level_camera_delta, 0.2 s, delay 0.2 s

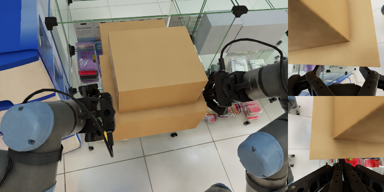R 226 581 352, -46 85 27, -18 -39 90, 1. L -65 590 298, 32 80 52, 17 49 -86, 88. Camera 1319, 8 86 51, 100 -9 0

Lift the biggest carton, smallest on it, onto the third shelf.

R485504566509501501499 L491503568500501499500
